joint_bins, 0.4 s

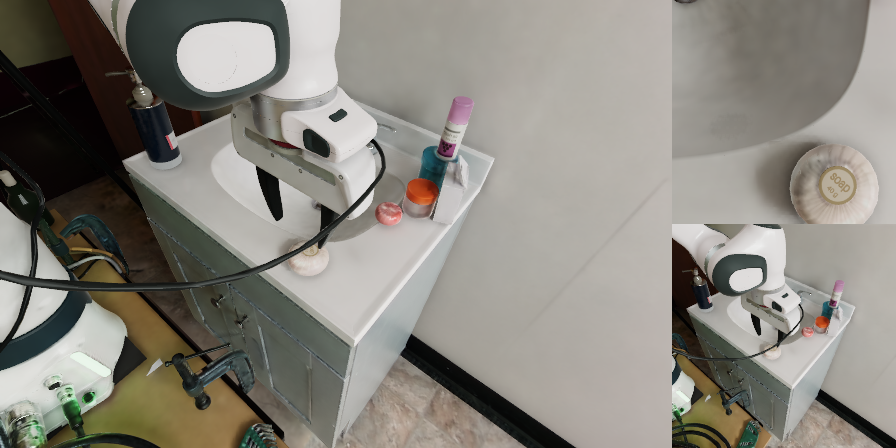R joints -10 -28 -25 -166 -17 142 28, 290 -173 97, 3 0 -100, -3 -100 0, 79. Camera 35 -402 453, 58 38 -72, 60 -80 5

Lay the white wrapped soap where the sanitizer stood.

134 154 125 127 134 155 126 255
